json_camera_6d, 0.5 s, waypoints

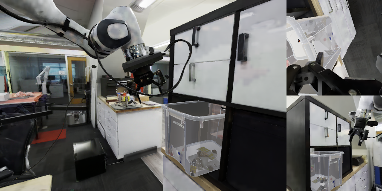R 33 16 569, 33 91 27, -94 33 2, 88. Camera 504, 1 -99 -15
{"arm": {"position": [0.033, 0.016, 0.569], "rotation": [0.074, 0.259, -0.963, -0.942, 0.334, 0.017], "gripper": 0.088}}

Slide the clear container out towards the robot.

{"arm": {"position": [0.110, -0.003, 0.641], "rotation": [0.392, 0.142, -0.909, -0.834, 0.473, -0.285], "gripper": 0.088}}
